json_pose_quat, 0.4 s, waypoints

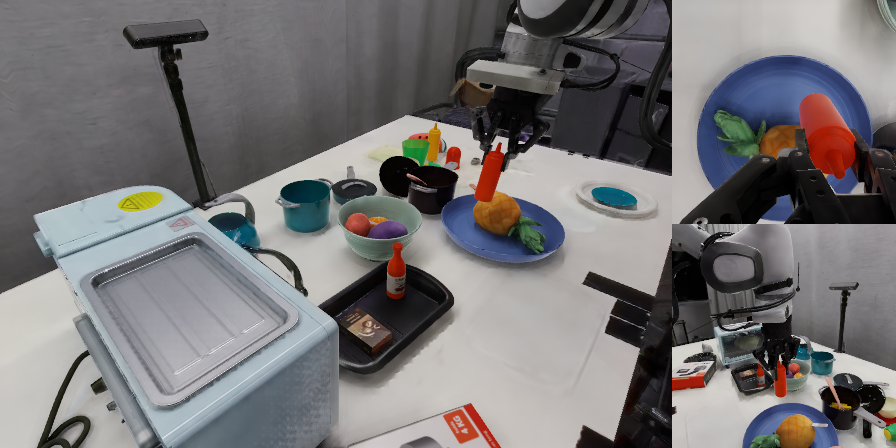R 553 -130 191, 5 11 -99, 100 7 6, 33. Camera 312 577 498, 57 -62 -54, -74 -67 -1
{"arm": {"position": [0.553, -0.130, 0.191], "rotation": [0.018, -0.680, -0.731, -0.056], "gripper": 0.033}}

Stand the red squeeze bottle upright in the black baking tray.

{"arm": {"position": [0.508, 0.051, 0.158], "rotation": [0.003, -0.540, -0.840, -0.052], "gripper": 0.000}}
